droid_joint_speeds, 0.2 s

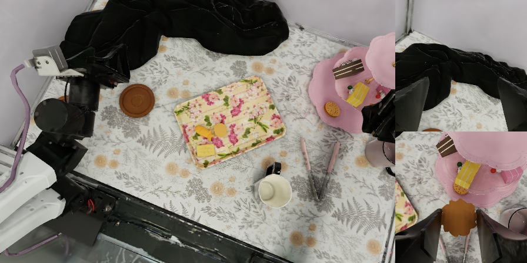R joints -5 89 79 -26 -12 -10, 443 -307 235, 80 15 -57, 19 -98 1, 43. L joints -14 56 24 38 -27 -21, 351 299 258, 96 26 10, 20 -90 39, 86. Camera 153 2 765, 19 8 -98, 36 -93 0

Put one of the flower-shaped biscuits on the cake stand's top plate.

[-0.39, 0.44, 0.82, -0.64, -0.51, -0.49, 0.58, 0.00, 0.00, 0.00, 0.00, 0.00, 0.00, 0.00]
